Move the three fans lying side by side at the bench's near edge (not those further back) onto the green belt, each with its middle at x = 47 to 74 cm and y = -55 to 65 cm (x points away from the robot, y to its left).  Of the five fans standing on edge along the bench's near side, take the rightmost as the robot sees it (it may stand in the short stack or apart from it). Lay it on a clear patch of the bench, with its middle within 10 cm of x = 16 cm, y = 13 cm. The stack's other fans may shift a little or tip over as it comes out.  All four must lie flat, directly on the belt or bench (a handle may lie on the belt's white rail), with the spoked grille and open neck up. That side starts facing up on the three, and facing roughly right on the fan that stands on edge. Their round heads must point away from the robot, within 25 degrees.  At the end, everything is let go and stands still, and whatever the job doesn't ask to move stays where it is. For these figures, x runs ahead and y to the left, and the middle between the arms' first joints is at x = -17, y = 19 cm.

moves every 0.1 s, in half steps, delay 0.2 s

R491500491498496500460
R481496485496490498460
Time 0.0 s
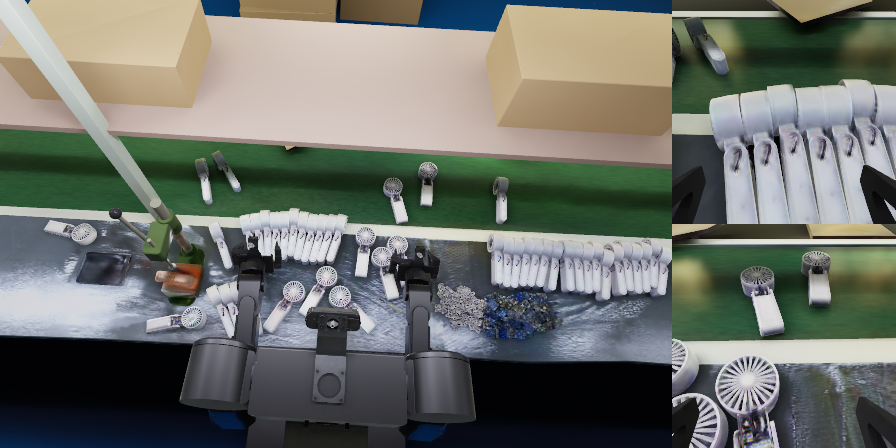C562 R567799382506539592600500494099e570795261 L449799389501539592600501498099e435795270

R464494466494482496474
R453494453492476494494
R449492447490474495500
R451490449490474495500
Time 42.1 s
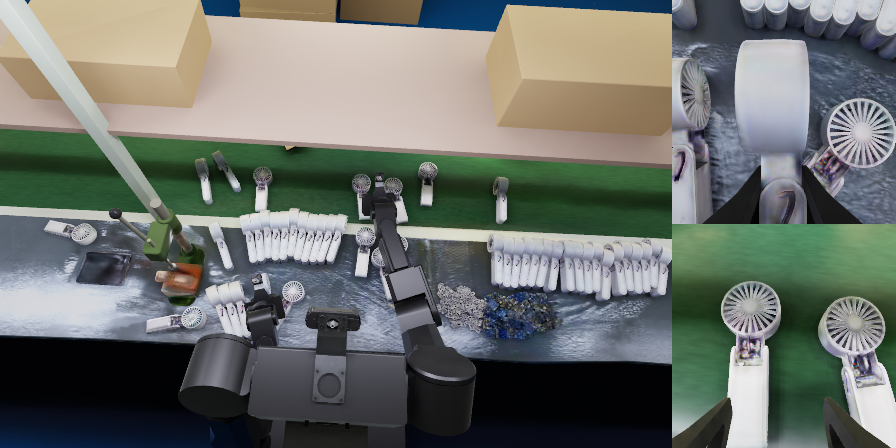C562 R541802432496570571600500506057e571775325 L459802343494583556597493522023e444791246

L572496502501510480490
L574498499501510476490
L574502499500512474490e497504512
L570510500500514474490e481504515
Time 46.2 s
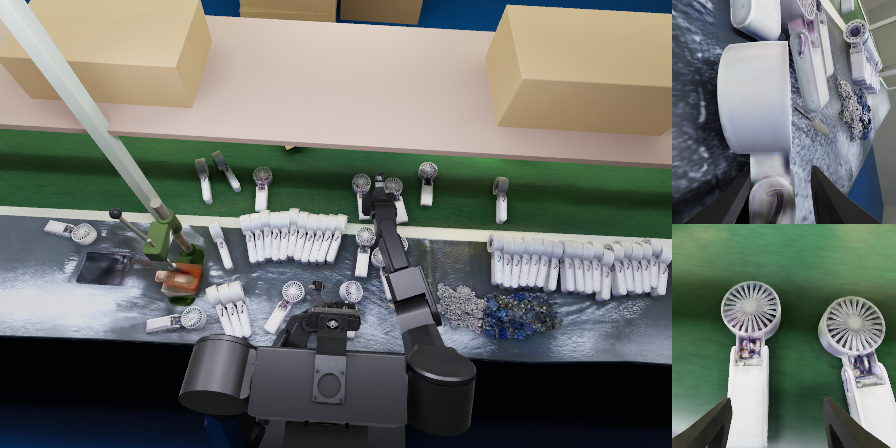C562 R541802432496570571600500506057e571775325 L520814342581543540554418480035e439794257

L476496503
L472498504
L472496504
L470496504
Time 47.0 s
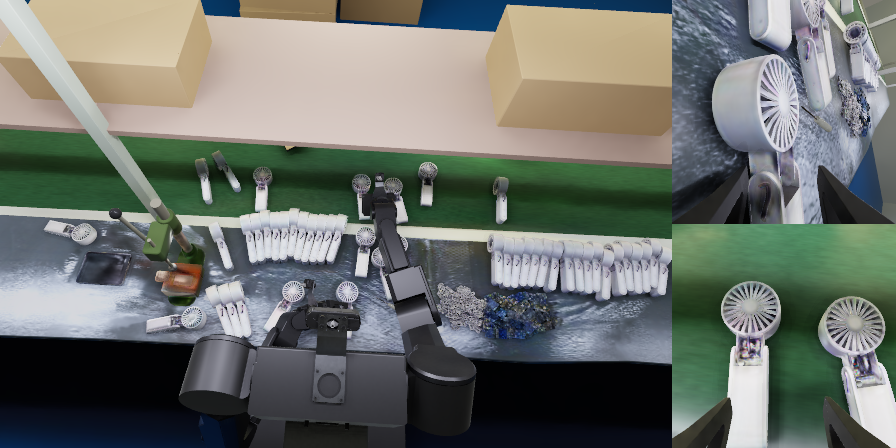C562 R541802432496570571600500506057e571775325 L513813342581543539553418480044e433793257

L470444500
L478440499
L486436499
L486436501
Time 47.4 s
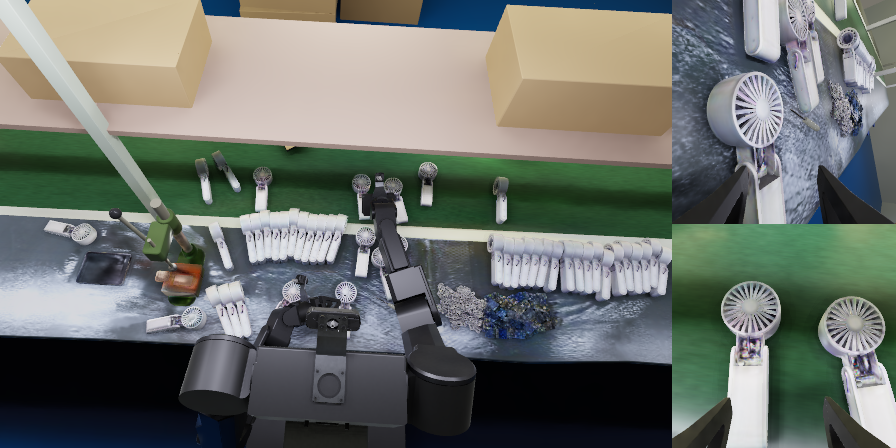C562 R541802432496570571600500506057e571775325 L508805342581544539554418480044e431792256

L490456503
L494476506
L496494504
L496498504
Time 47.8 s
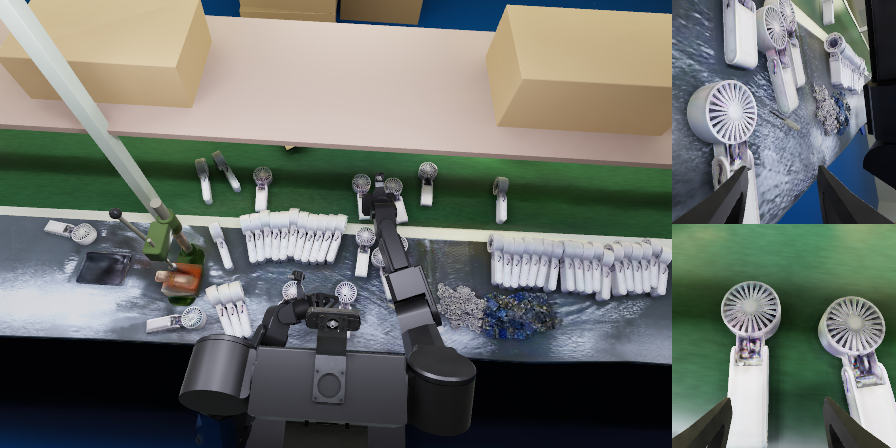C562 R541802432496570571600500506057e571775325 L506795342582543539553417480044e431792256

L496498504
L496498502
hold
hold
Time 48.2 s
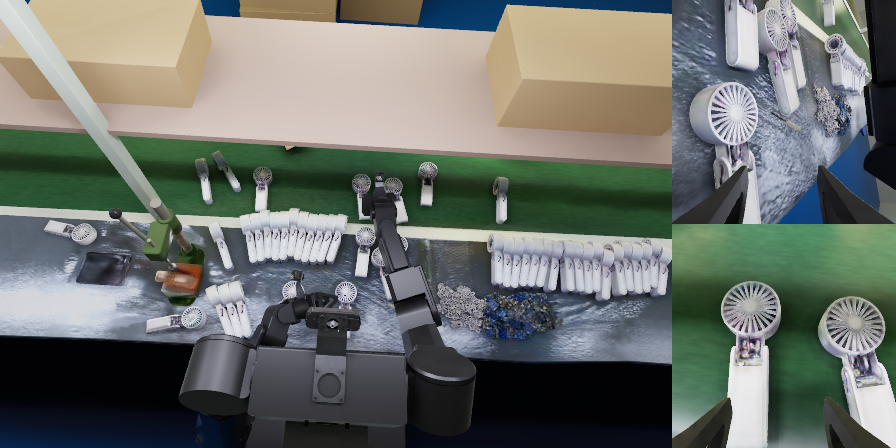C562 R541802432496570571600500506057e571775325 L506795342581543540553418480044e431792257

hold
hold
L490502499502500506512
L482502497505502512512
L466500496511504521507
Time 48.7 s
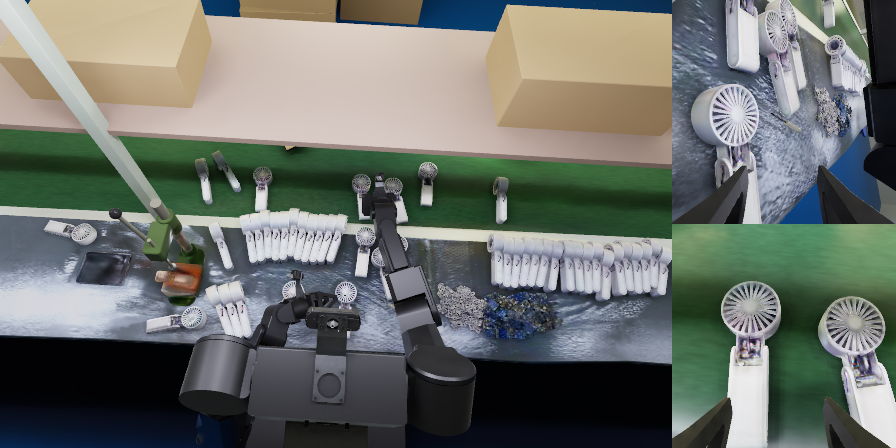C562 R541802432496570571600500506057e571775325 L505795342581543540554418480046e430792257

L450504495516506531500
L447504491516508531500
L451502489516508529500
L453504487516508531500
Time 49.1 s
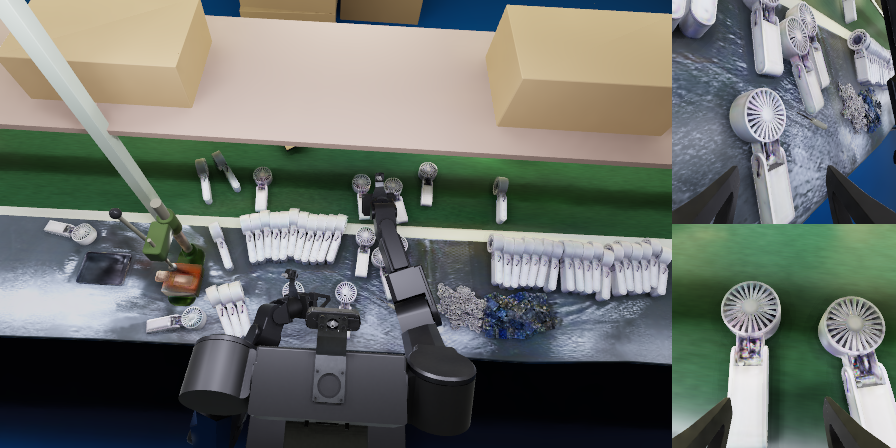C562 R541802432496570571600500506057e571775325 L499796343574551543565428474055e425790257

L451506483516508531500
L453506483514510529500
L451508485514508531500
L451506487514508531500
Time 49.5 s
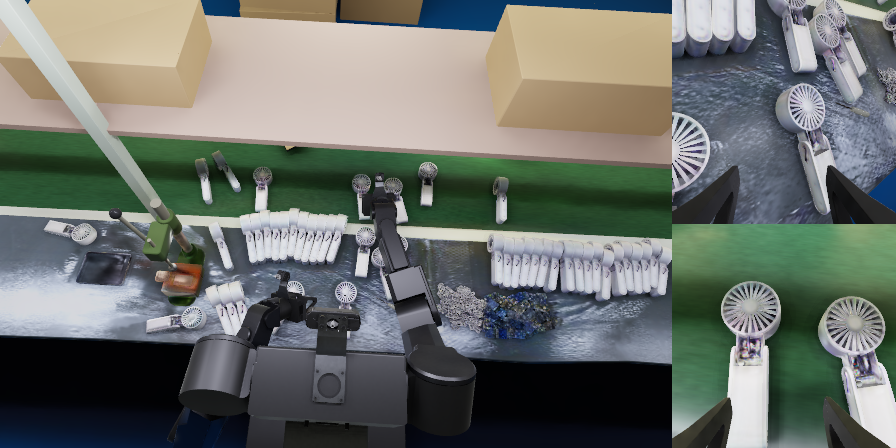C562 R541802432496570571600500506057e571775325 L487796342562562548579451462055e414786258

L453506483514508531500
L451510485514508533500
L455512483510510531500
L459524484506508530500
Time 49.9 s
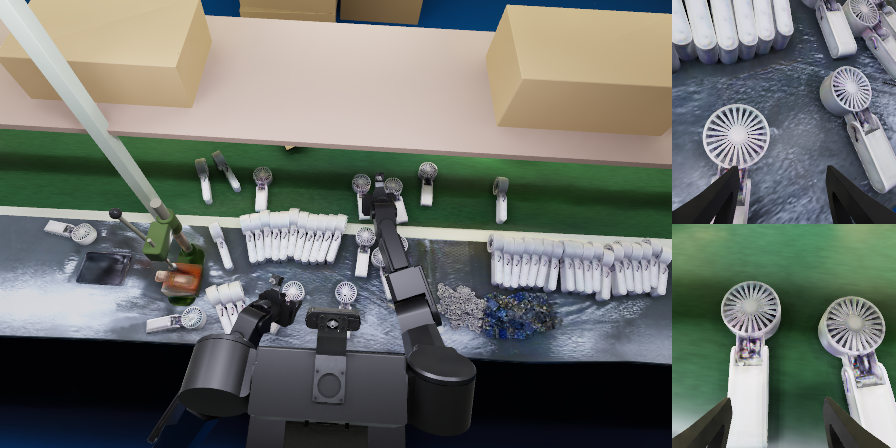C562 R541802432496570571600500506057e571775325 L476797342547569555586476455055e405781257

L465530486500508526500
L475534485495506520500
L483536491493504514500e496496498
L493538490489502509500
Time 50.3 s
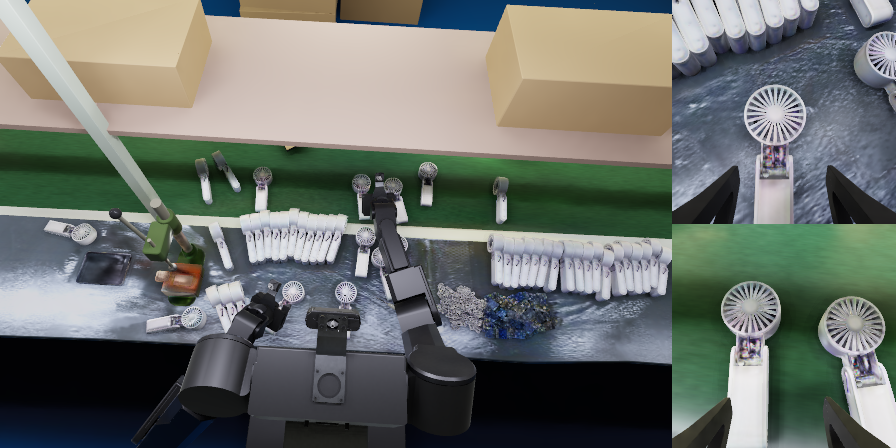C562 R541802432496570571600500506057e571775325 L469799341537573557587494451055e399776256

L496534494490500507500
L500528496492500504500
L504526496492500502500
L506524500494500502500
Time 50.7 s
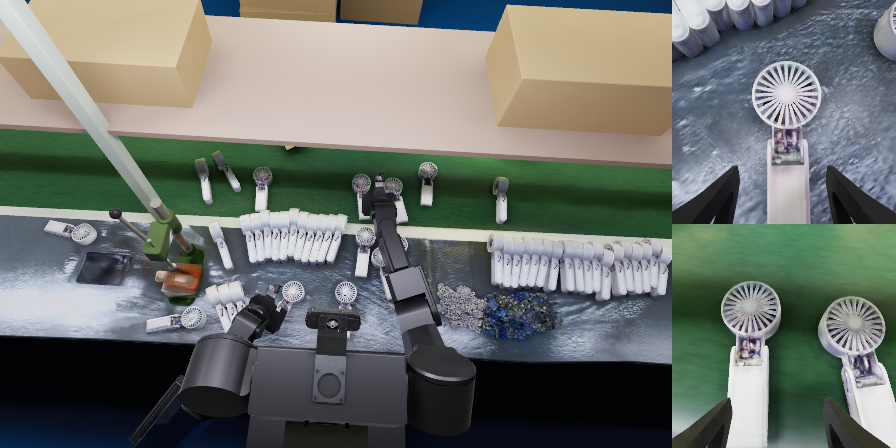C562 R541802432496570571600500506057e571775325 L465804340531579553586500449055e398776257

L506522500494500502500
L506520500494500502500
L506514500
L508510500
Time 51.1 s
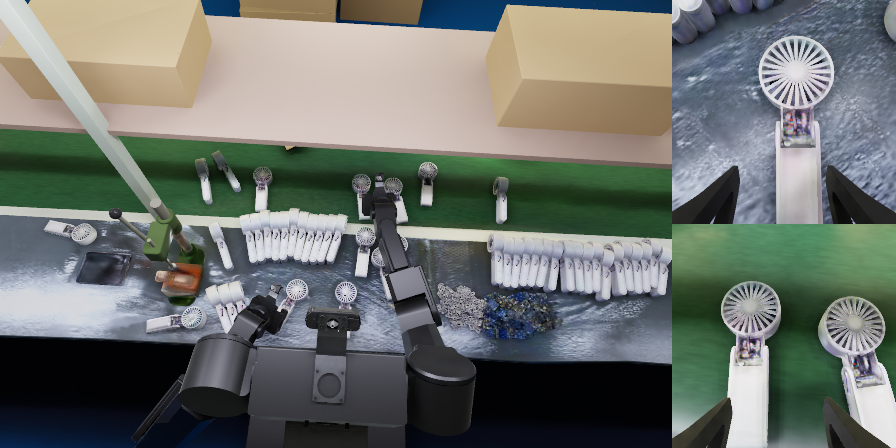C562 R541802432496570571600500506057e571775325 L465807339529581551586501450055e398776258

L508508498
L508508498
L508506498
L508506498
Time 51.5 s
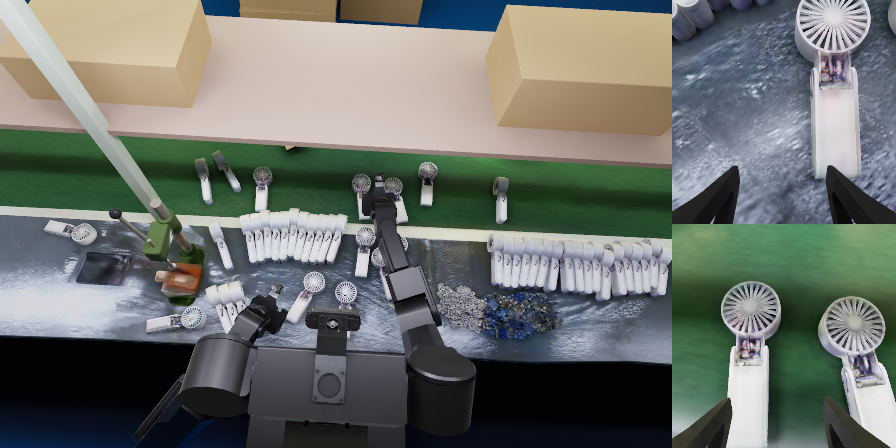C562 R541802432496570571600500506057e571775325 L465808339528582550586501450055e398777258

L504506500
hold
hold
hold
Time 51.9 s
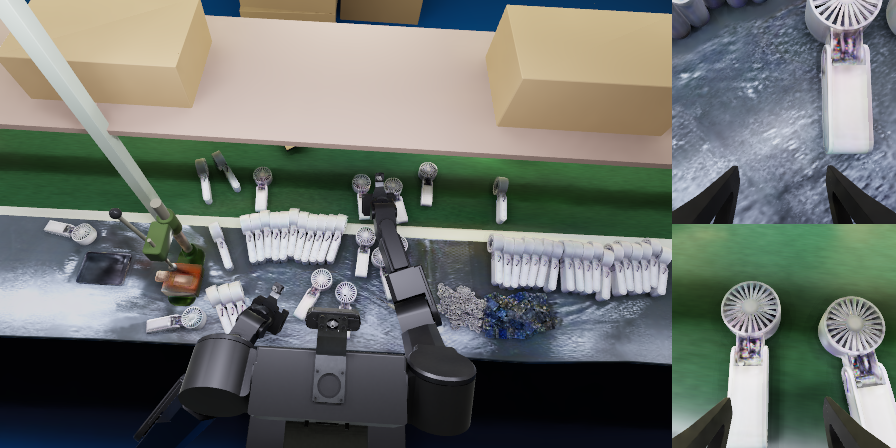C562 R541802432496570571600500506057e571775325 L466809339529582550586500450055e399777258

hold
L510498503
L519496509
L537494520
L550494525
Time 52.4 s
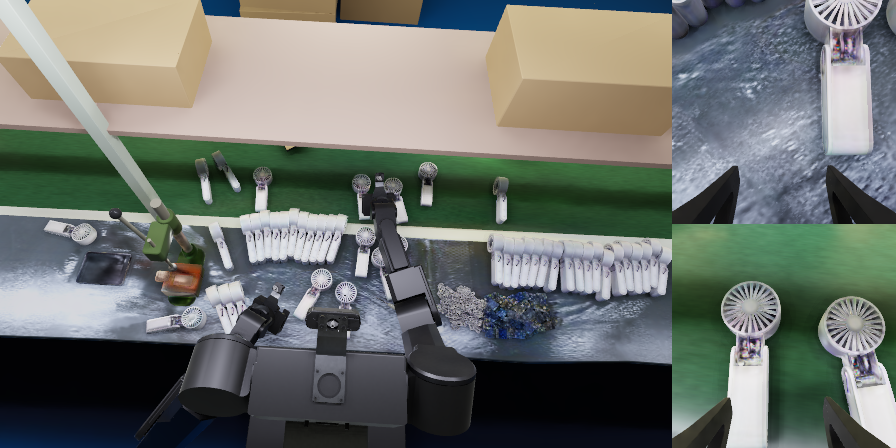C562 R541802432496570571600500506057e571775325 L466809339528582549586500449055e399777258

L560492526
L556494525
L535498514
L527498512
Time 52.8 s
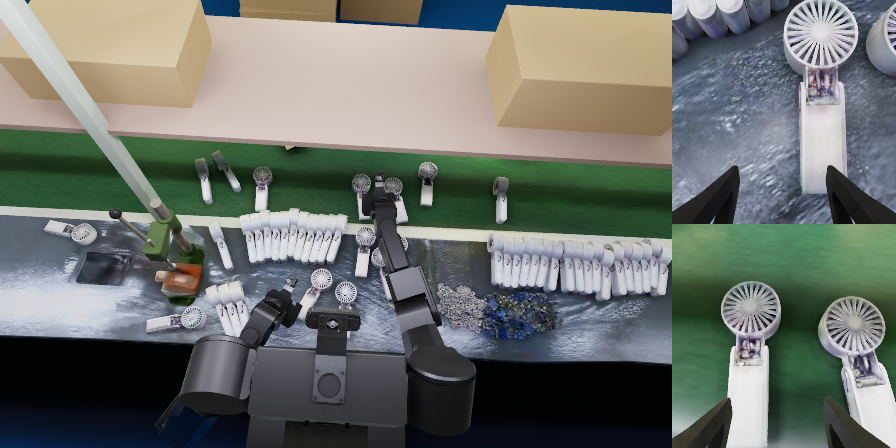C562 R541802432496570571600500506057e571775325 L476807344529582550586501449055e409784265

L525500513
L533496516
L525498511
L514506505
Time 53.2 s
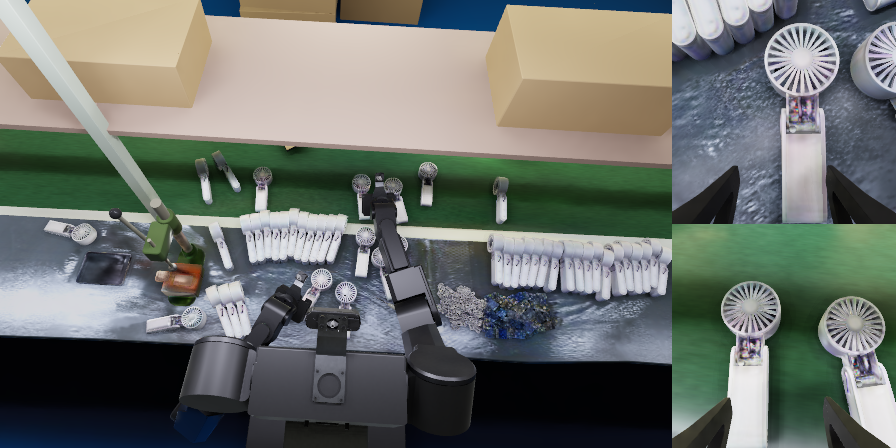C562 R541802432496570571600500506057e571775325 L483807347529582550586501449055e415788269

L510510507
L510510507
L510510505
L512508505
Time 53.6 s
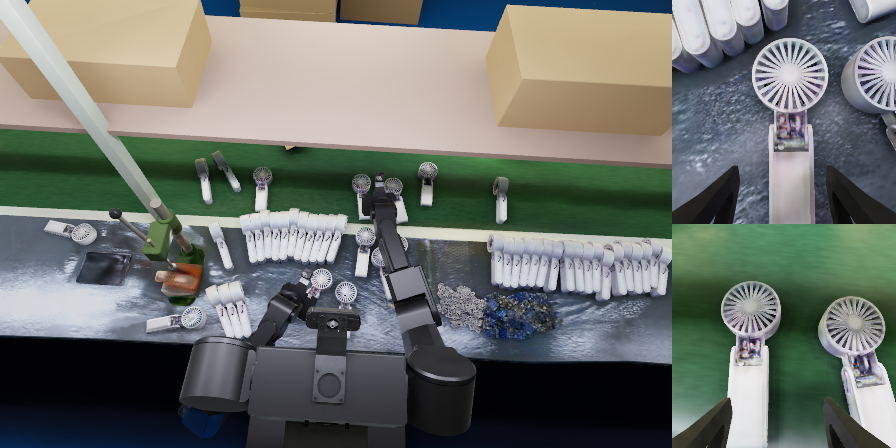C562 R541802432496570571600500506057e571775325 L486807349529582549586500449055e419790271

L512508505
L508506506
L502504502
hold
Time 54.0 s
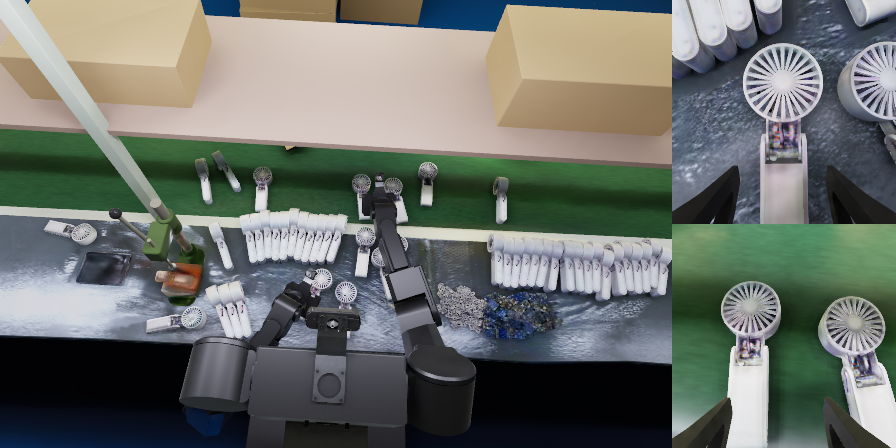C562 R541802432496570571600500506057e571775325 L488809350529582549586500449055e421791272

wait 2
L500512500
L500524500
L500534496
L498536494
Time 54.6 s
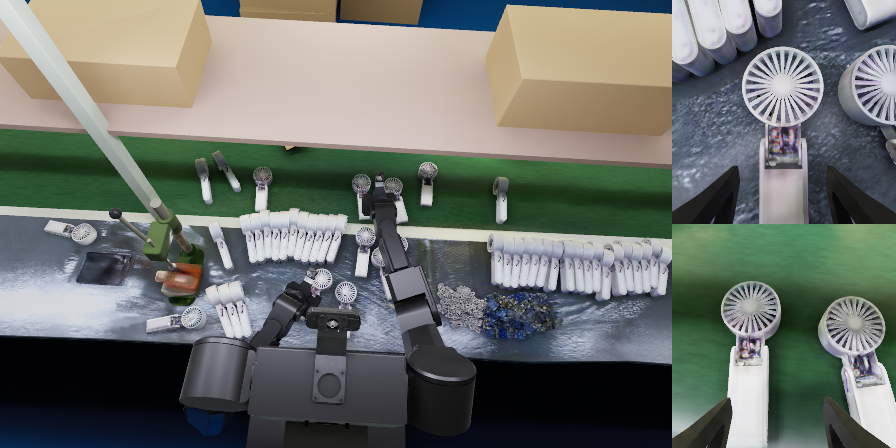C562 R541802432496570571600500506057e571775325 L489810351529581550586500449055e421791272

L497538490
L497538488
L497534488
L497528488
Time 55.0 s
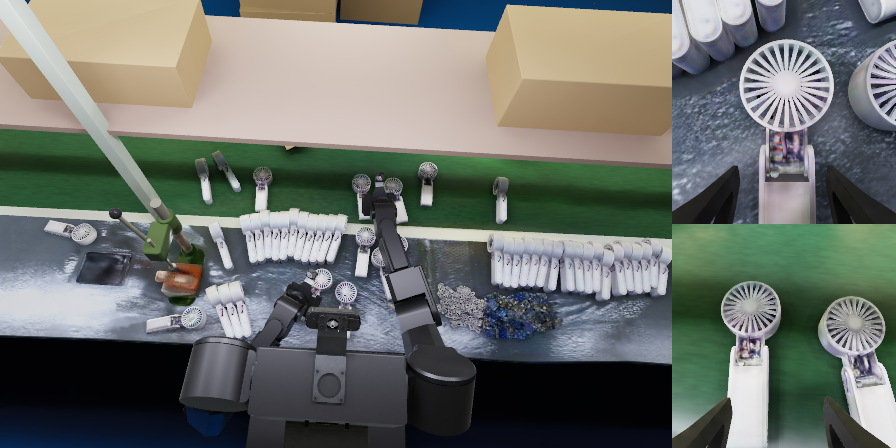C562 R541802432496570571600500506057e571775325 L489815352529581551586501450055e421791272

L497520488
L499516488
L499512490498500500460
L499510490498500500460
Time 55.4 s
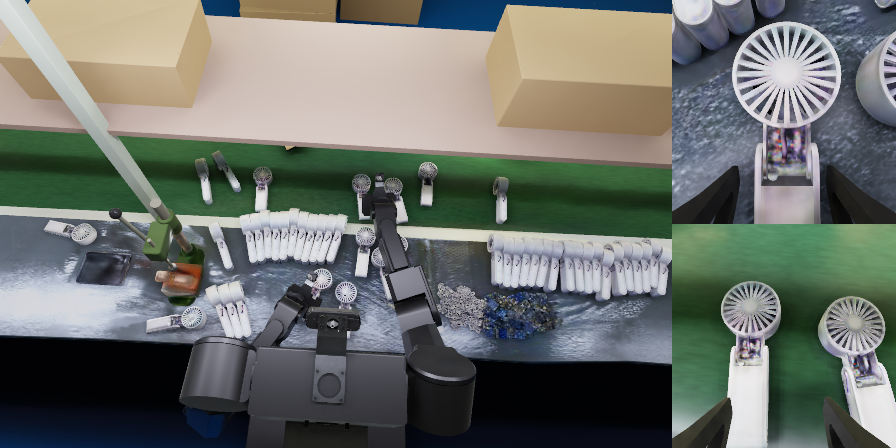C562 R541802432496570571600500506057e571775325 L489818351529581551586501450055e421791271

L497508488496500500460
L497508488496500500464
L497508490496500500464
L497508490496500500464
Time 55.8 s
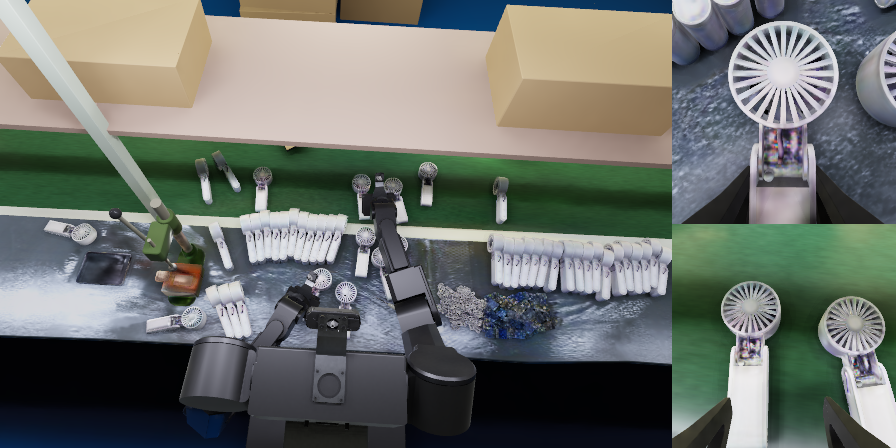C562 R541802432496570571600500506057e571775325 L489818352529581551586501450037e421791271

L498500492
L498492492
L498476496
L500460500
L502444506
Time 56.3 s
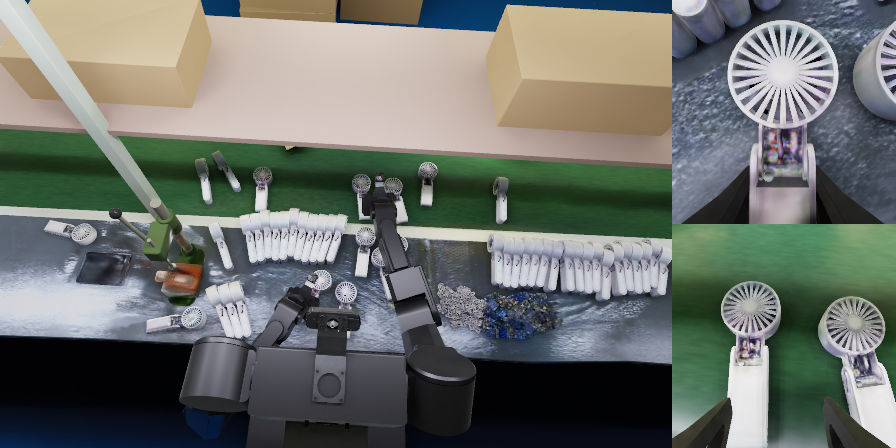C562 R541802432496570571600500506057e571775325 L489818350528582549586500450037e421791271

L505428512508500496490
L505442516510500495490
L505460522510500495490
L503476520508498498490
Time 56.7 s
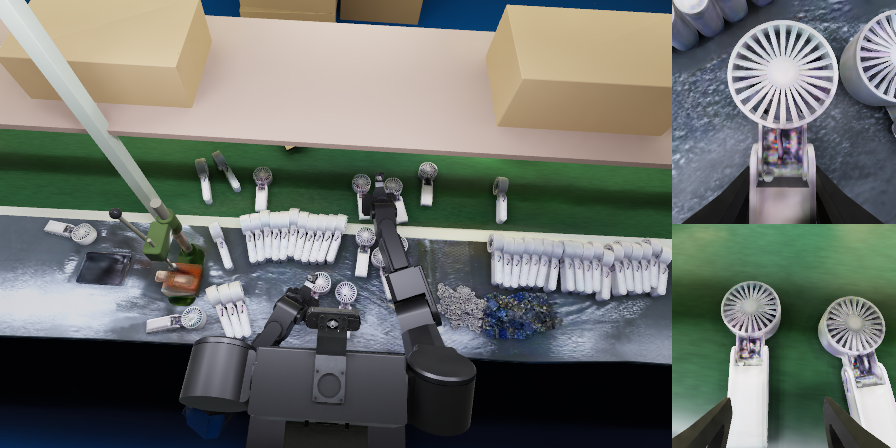C562 R541802432496570571600500506057e571775325 L488814347527585545586500449037e421791271

L503478518508498498490
L503480518506498498490
L503480516506500498490
L503482514506500498490
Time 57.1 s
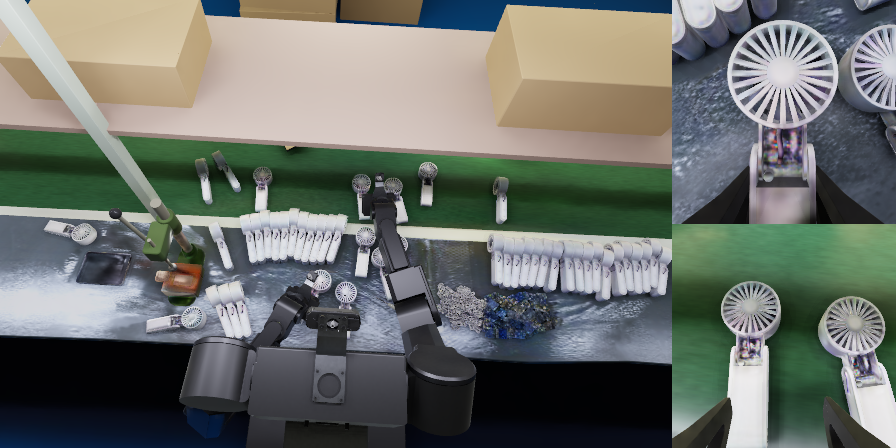C562 R541802432496570571600500506057e571775325 L488811348528584547586500449037e421791271

L500488508
L500496502
hold
hold
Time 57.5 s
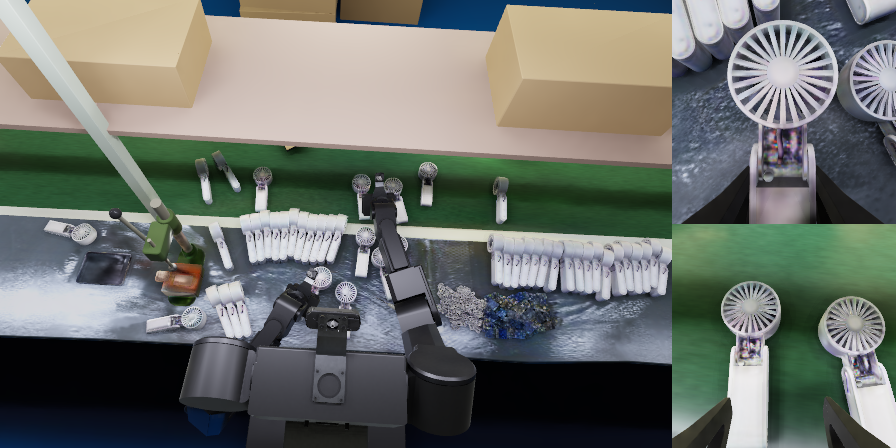C562 R541802432496570571600500506057e571775325 L489809349528583549586500449037e421791273

hold
L501482510506500496490
L501468520512500493490
L500452534515500491490
L499446542517498491490
L495452554516494493490
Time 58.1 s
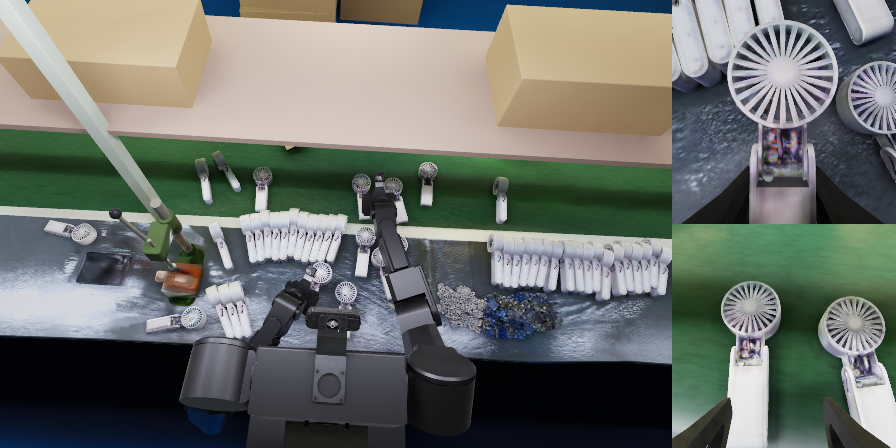C562 R541802432496570571600500506057e571775325 L489805352531579553586500450037e422791274

L498462560514492493490
L502478566508490494490
L500496568502488498490
L498508570498486500490
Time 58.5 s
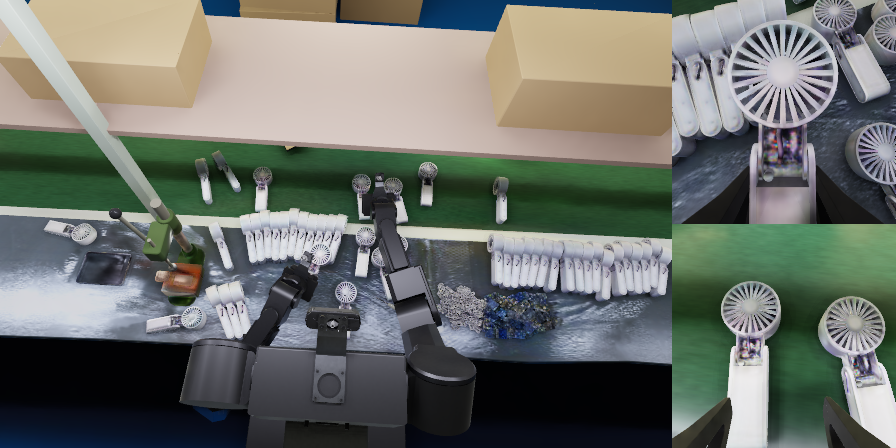C562 R541802432496570571600500506057e571775325 L489794363533570564588501453037e423791281

L498512572496486502490
L498514572496486502490
L499514574496486502490
L496514572496484502490
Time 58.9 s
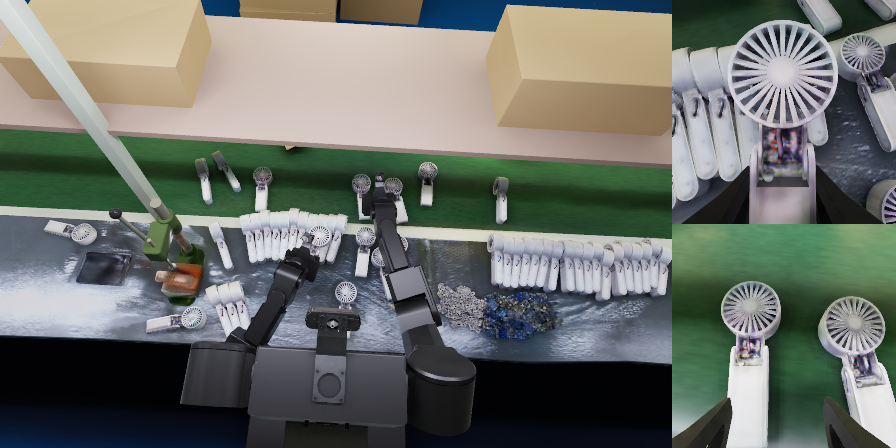C562 R541802432496570571600500506057e571775325 L490793377529568567592500461037e430792291

L496514572498484502490
L498514572498486502490
L498516570496486502490
L496514572494486502490
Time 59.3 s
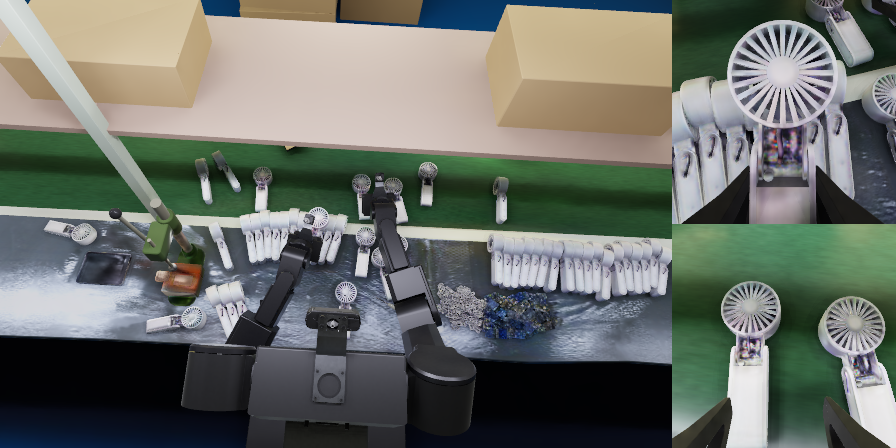C562 R541802432496570571600500506057e571775325 L490792392522568570596499471037e436791301

L498516572494488502490
L496516572494490504490
L496520570492492504490
L496520572490494505490
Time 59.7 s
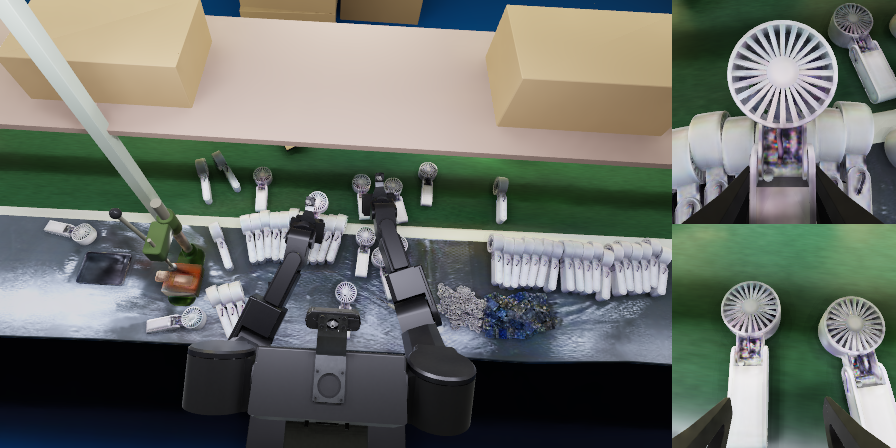C562 R541802432496570571600500506057e571775325 L490792406516569571598499479037e442788312

L496520570488496503490
L498520570488498503490
L496522570488498503490
L496522570486498503490
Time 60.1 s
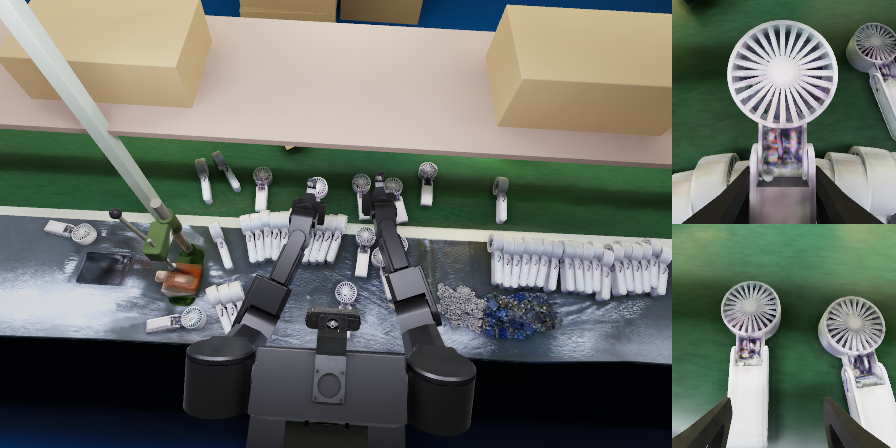C562 R541802432496570571600500506057e571775325 L490793421512572569598500482037e446782324

L496522568486498503490
L496528566486498503490
L496538564486498503490
L495558552486498503490
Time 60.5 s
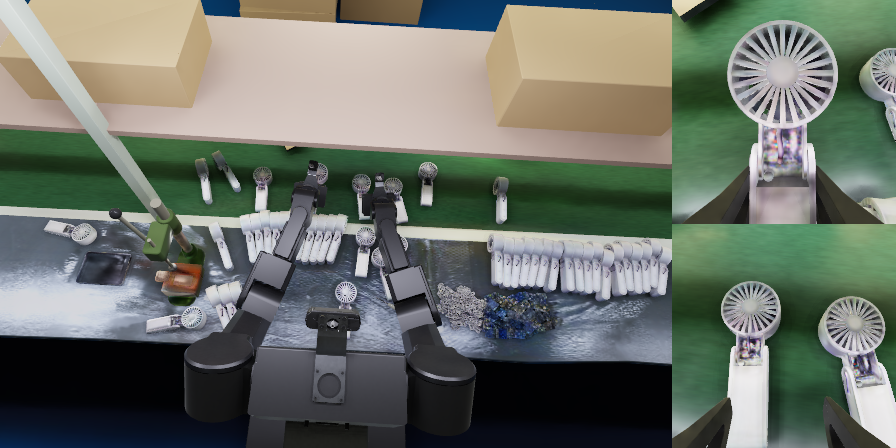C562 R541802432496570571600500506057e571775325 L490794436512575565598500482037e449773337

L492572541486498503490
L493586516486498503490
L490584501488498503490
L494572492490498503490
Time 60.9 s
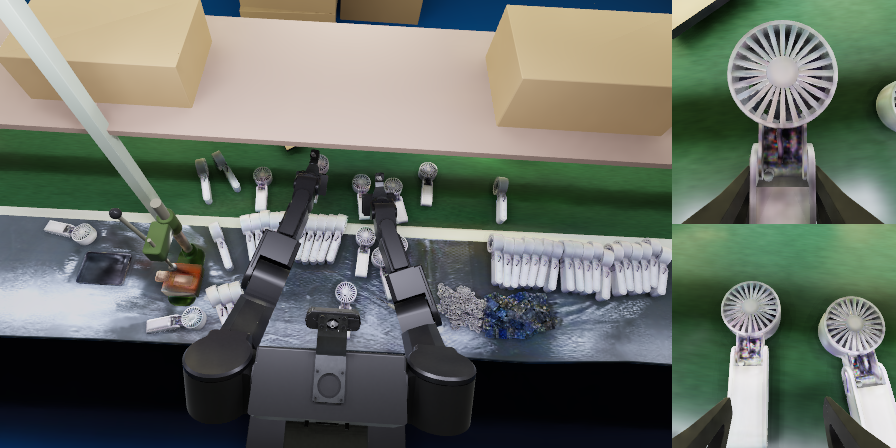C562 R541802432496570571600500506057e571775325 L491800448511577563598500483037e453763346

L494544494492498502490
L498530498e499484512
L498524500e497486510
L490526499498502506490
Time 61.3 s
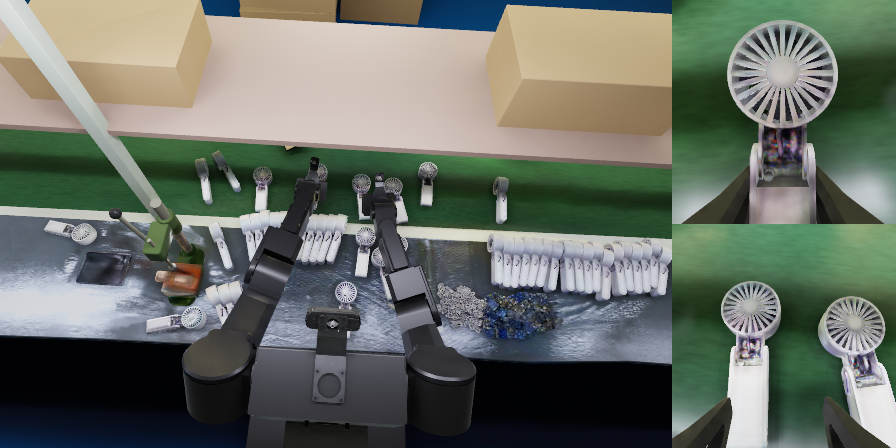C562 R541802432496570571600500506057e571775325 L491811447510580559599499484037e455760349

L486530495
L488530493
L492524496
L494522498
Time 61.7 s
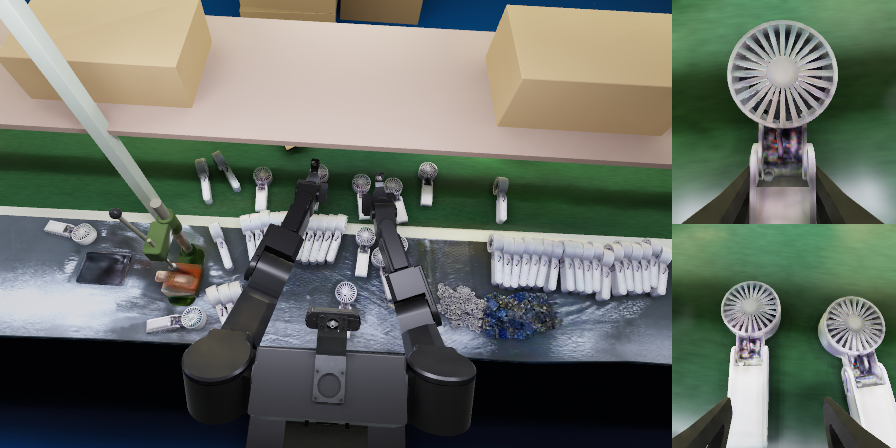C562 R541802432496570571600500506057e571775325 L491814448511580560599499483037e455758350

L498516496
L498516494
L498518494
L498516494498500502522
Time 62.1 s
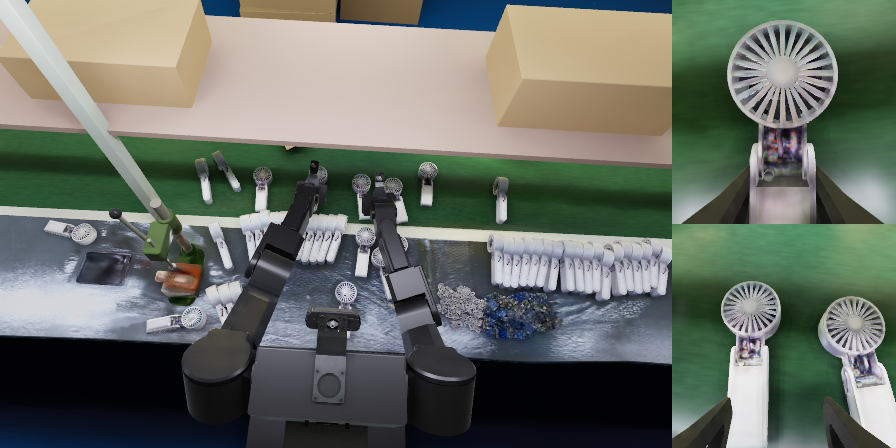C562 R541802432496570571600500506057e571775325 L490816448510580560599500483037e456756351

L498512494498500500522
L498508496498500500520
L496510494
L496510494
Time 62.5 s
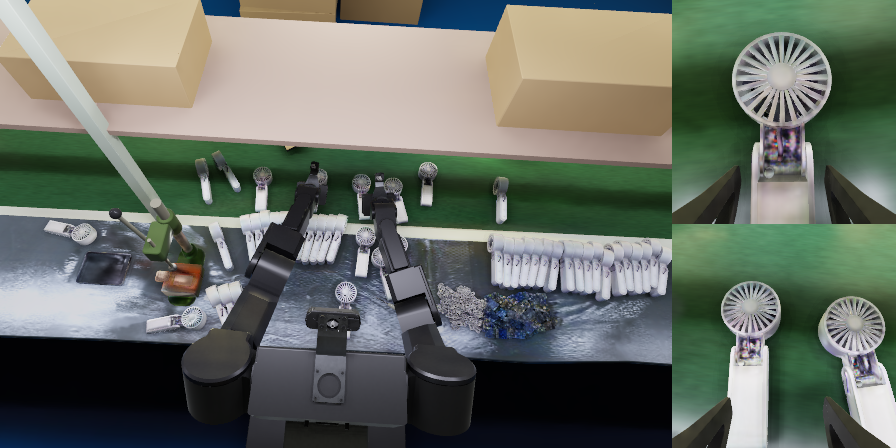C562 R541802432496570571600500506057e571775325 L490817448510580560599500483055e456756351

L496512494
L496510494
L496508496
L496506496
L496508496
L496504498
L496504498
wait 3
L498490498
L500478498
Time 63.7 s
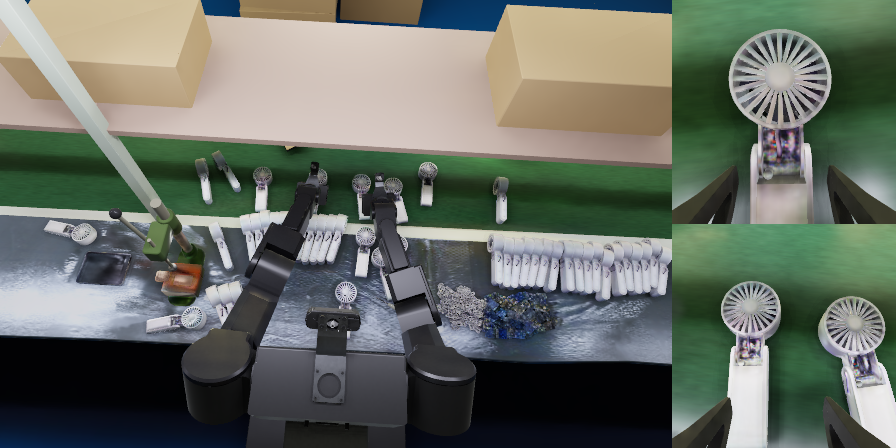C562 R541802432496570571600500506057e571775325 L490817448510580559599500483057e456756351

L502454502
L492440502
L482432503510500499500
L480432499514500501500
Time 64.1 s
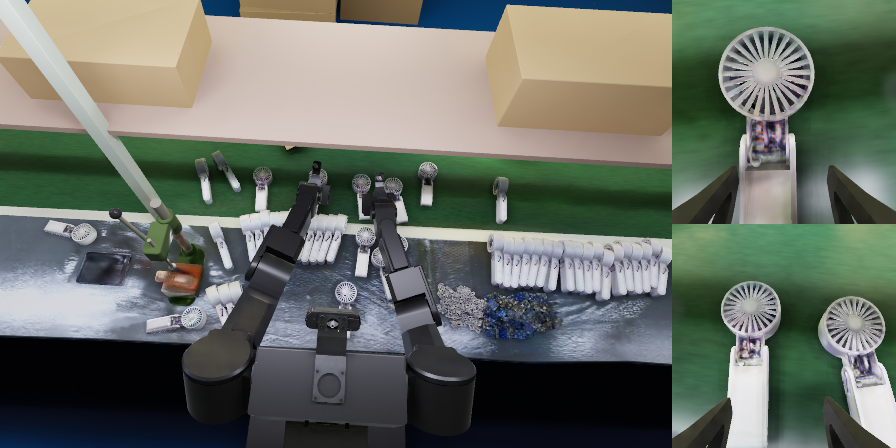C562 R541802432496570571600500506057e571775325 L492814446511582557598499483057e455759349

L475440487516500501500
L473444482518500499500
L473460484518500499500
L475472487514500499500
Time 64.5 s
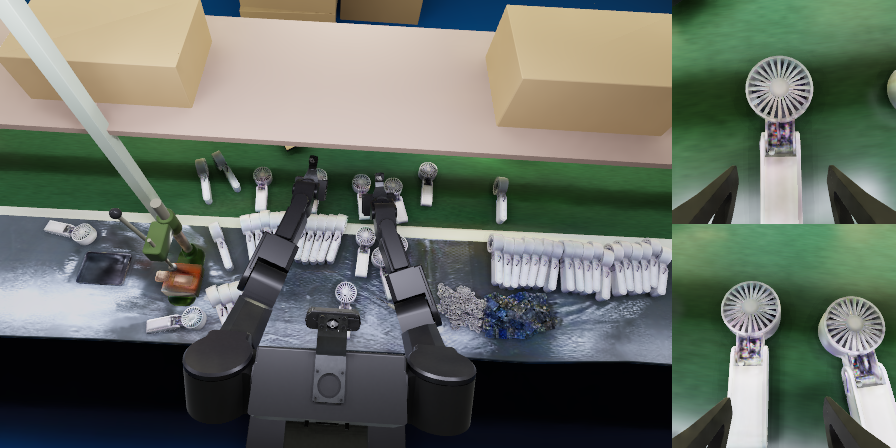C562 R541802432496570571600500506057e571775325 L489803444512578562598499483057e450765345

L479482491510498499500
L482484493510498499500
L479488491508498502500e475510487
L477490491508498502500e473508488
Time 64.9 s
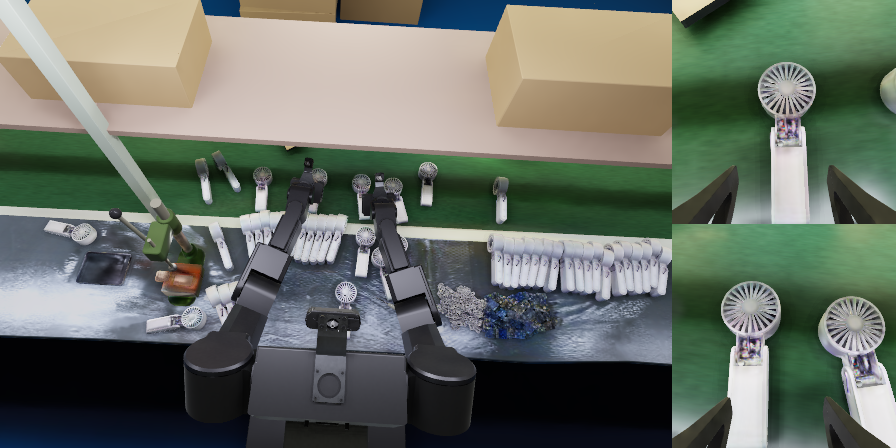C562 R541802432496570571600500506057e571775325 L487799441513573567598499482057e445770340

L480490493508500502500
L486492495
L492496496
L492496498
